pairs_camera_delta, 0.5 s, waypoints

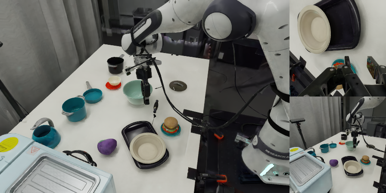R 8 26 936, 8 99 12, -15 -11 98, 35. Camera 751, 0 -76 -65

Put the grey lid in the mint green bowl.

position x=+123 y=-113 z=+136 rotation rx=+21.0 ry=+19.1 rz=+14.0 grip=-1
